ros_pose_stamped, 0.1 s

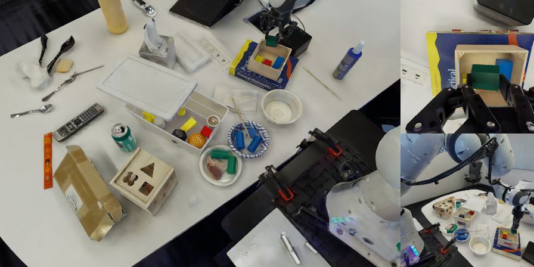R 584 -314 155, 0 0 -100, -92 -39 0, 42. Camera 151 400 896, 35 -28 -89, -63 -78 0
pose: {position: {x: 0.5838, y: -0.3137, z: 0.1554}, orientation: {x: 0.833, y: -0.554, z: -0.001, w: 0.001}}
gripper: {position: 0.0425}

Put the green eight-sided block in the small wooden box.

pose: {position: {x: 0.5837, y: -0.3124, z: 0.1542}, orientation: {x: 0.833, y: -0.554, z: -0.002, w: 0.003}}
gripper: {position: 0.0021}
